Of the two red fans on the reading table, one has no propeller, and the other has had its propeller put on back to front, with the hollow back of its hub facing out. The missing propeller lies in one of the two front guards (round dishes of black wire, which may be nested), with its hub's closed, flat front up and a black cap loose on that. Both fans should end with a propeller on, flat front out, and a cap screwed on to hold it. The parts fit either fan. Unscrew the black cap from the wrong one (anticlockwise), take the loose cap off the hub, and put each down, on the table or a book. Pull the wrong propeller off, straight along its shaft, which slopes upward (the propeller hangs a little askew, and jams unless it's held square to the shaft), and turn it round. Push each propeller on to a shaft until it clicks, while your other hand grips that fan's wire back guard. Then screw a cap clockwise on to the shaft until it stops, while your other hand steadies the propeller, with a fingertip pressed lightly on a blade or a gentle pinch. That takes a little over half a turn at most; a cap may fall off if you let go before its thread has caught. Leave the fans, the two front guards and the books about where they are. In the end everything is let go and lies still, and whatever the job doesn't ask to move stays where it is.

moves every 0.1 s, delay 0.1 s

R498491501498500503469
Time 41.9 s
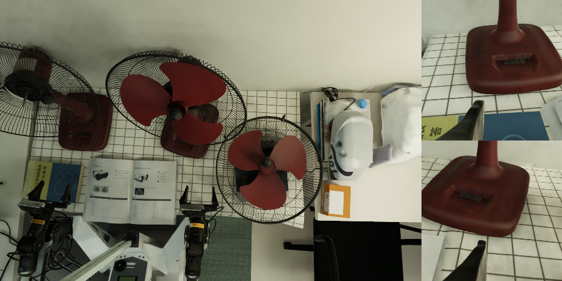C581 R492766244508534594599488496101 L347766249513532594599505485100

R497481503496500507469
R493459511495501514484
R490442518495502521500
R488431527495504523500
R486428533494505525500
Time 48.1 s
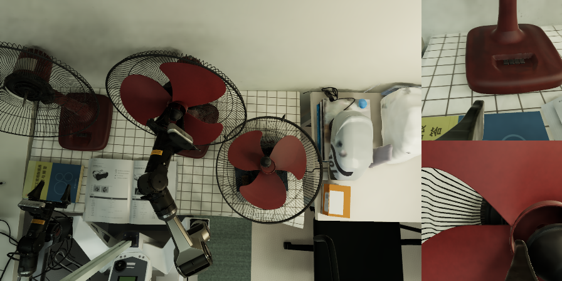C581 R476693302520536591569561461046 L347766249513532594599505485100

R500500499489480445490
R500500499488478440490
R500500498487477438490
R500500497487477437490
R500499496487477438490
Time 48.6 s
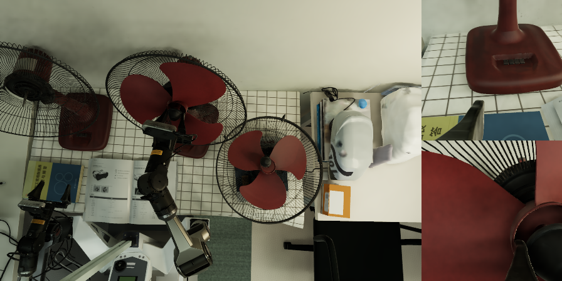C581 R476693302520536591597484485046 L347766249513532594599505485100

R499499495488478438490
R498497491489480444490
R498496487490482449490
R493499479491486466490
R487503471491489482490
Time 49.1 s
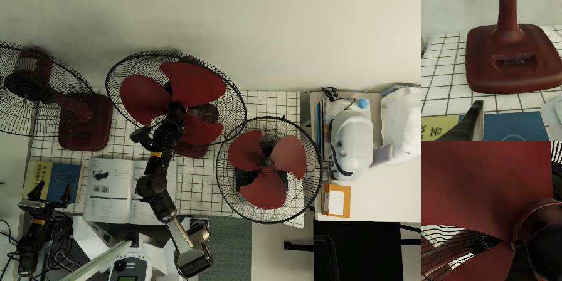C581 R474693300520536591559422518046 L347766249513532594599505485100

R473521467486491500490
R463538467481493511490
R454554468476494516490
R449562469473495518490
R448566472472498516490
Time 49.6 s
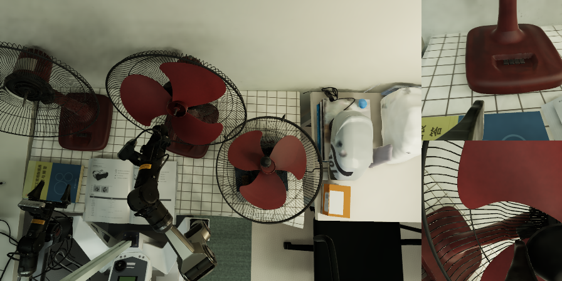C581 R459704288503556583562434542046 L347766249513532594599505485100

R447570475472500513490
R449574479473504509490
R452575482474506506490
R456576486475509503490
R460577489476510501490
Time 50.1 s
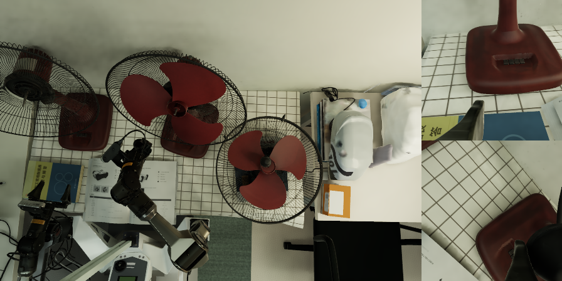C581 R437732282495581559571461559046 L347766249513532594599505485100

R464578492477512500490
R466577494478513500490
R468576498479515502490
R470575501479517503490
R473575505479519506490
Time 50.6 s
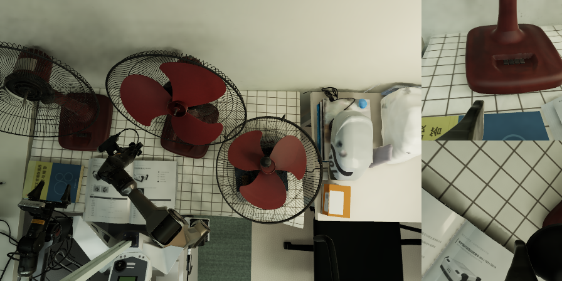C581 R422766281503595531580479556046 L347766249513532594599505485100

R477574509479521509490
R484568510481520508490
R489562509483517506490
R493547505487511503490
R496534501491506501490
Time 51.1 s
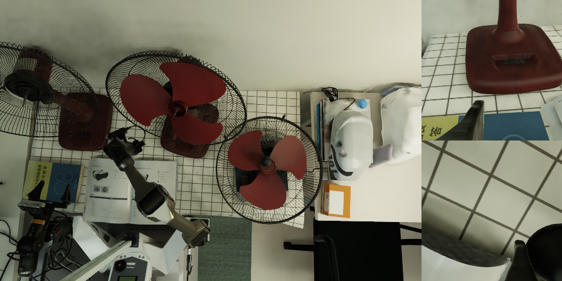C581 R416795286500600505592498538046 L347766249513532594599505485100

R498518499495503500490
R498509498498502500490
R499503499
hold
R500499498
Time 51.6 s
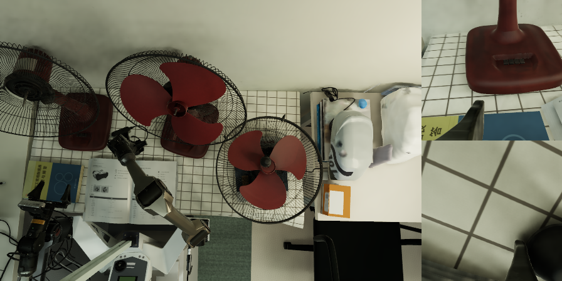C581 R416800286501600501593499537046 L347766249513532594599505485100

R500499498
R500499498
R500499498
R500499498
R500499498
R501499498
hold
R500499499500500500519
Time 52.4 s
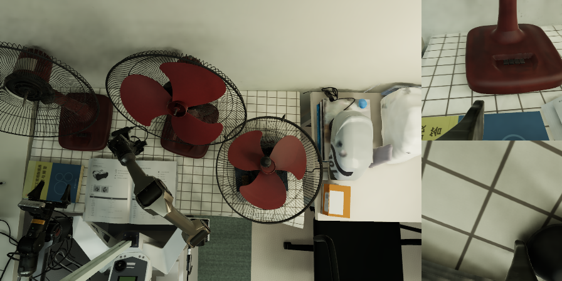C581 R415800286500600501593499536046 L347766249513532594599505485100

R500499499500500500519 L500500499499500500500
R500492499501500501515
R500484499503500501500
R503465495507497501500
R505451491510495499500 L500498500
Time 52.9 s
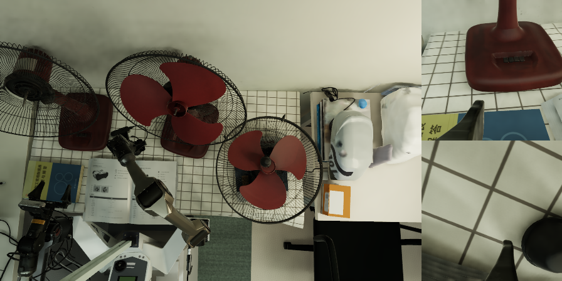C581 R415796286498600504594500535063 L347767248513533594599505485100

R511437485514490497460 L500498500
R515429481516487494460 L500498500
R522425479518487494472 L502494501499501500500
R526425480519488496492 L505491501499502500500
R531425484519492500500 L515476502497507498479
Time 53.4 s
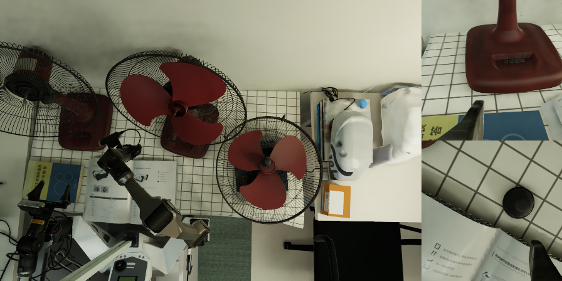C581 R420765279498596527588489547021 L347764249513533594599506484100

R535426488519495503500 L525464504496512497479
R540428493519499505500 L536449508495517496490
R543430495519501506500 L543442511495520496500
R548433500518503506500 L548439513496522495500
R552434503519504505500 L549440514497522495500
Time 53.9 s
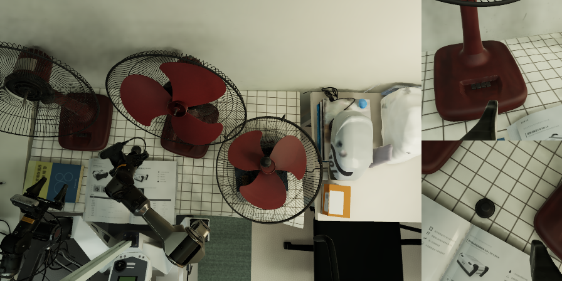C581 R435732275487585552589486544021 L360743252535536586593500462080

R556437507520505502500 L550441515498523495500
R558438510520507500500 L551441516499524495500
R560439516522509498500 L553441517501526495500
R561439521523510497500 L553440517503527494500
R561441528525511494500 L553440517505526492500
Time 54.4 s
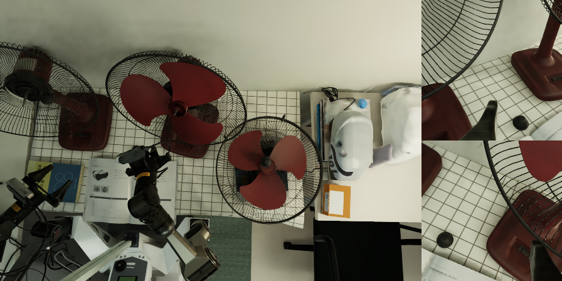C581 R458707279492567574594480528021 L381716259564533570575495434080

R560441534526511493500 L552440517506526492500
R553448536524511492500 L552439517508526490500
R547455535521510491500 L553439516509527489500
R532471528515506492500 L551441514511527487500
R519485523509503494500 L549443513512527486500
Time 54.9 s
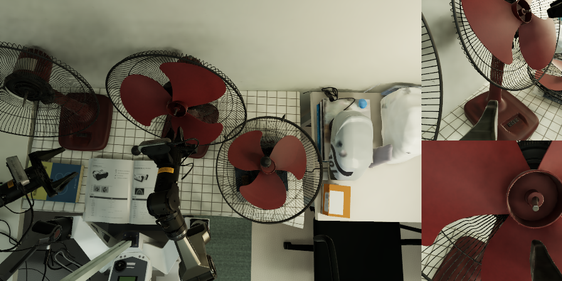C581 R480689291510543590595468505021 L402691268588516546547496412080

R508493515505501496500 L538458510509522488500
R503496510503500497500 L528467503508517490500
R501497506502499497500 L516482499504510493500
R501497506502499497500 L509492497502506496500
R500498505501499497500 L505498497500503498500
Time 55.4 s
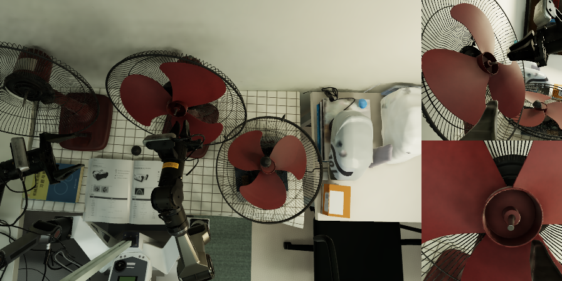C581 R482688293511540591594466503021 L412679272596501529529501404080

R500498505 L504500497
R500498504 L503500498
R500498503 L503500498
R500498501 L502500498
hold
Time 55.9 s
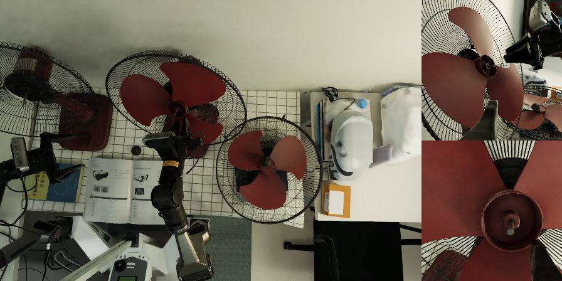C581 R482687295511539591593464504021 L412678272596501528528501404080

hold
hold
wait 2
R501502504
R502504507500501500500
R503506513
